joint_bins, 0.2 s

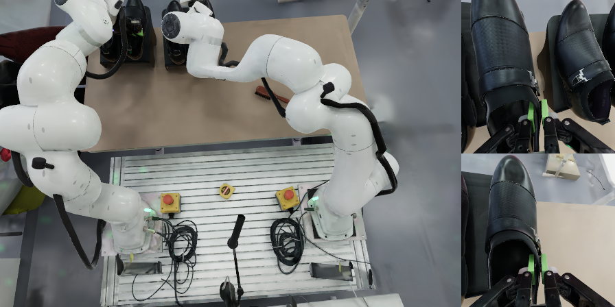R joints 34 35 16 -74 -52 111 63, 641 38 177, 55 -30 -78, -7 -94 32, 6. L joints -14 4 12 -114 -30 137 19, 656 319 189, 33 -35 -88, -9 -94 34, 7. Camera -182 0 1147, 32 -1 -95, -6 -100 -1

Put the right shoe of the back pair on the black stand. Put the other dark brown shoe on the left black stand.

133 137 127 139 126 126 128 0 130 133 129 129 123 131 134 0
